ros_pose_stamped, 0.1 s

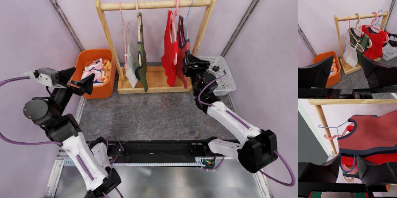R 391 -162 394, 98 2 20, 20 2 -98, 48. L 227 293 478, 91 -33 24, -33 -94 -6, 85. Camera -111 14 855, 49 3 -87, 1 -100 -3
right_pose: {position: {x: 0.3906, y: -0.1624, z: 0.3943}, orientation: {x: -0.449, y: 0.446, z: -0.539, w: 0.557}}
right_gripper: {position: 0.0476}
left_pose: {position: {x: 0.2271, y: 0.2928, z: 0.4785}, orientation: {x: 0.602, y: -0.126, z: 0.780, w: 0.115}}
left_gripper: {position: 0.0852}

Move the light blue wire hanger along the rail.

right_pose: {position: {x: 0.3939, y: -0.1629, z: 0.3757}, orientation: {x: -0.461, y: 0.449, z: -0.535, w: 0.547}}
right_gripper: {position: 0.0037}
left_pose: {position: {x: 0.2271, y: 0.2929, z: 0.4785}, orientation: {x: 0.602, y: -0.126, z: 0.780, w: 0.115}}
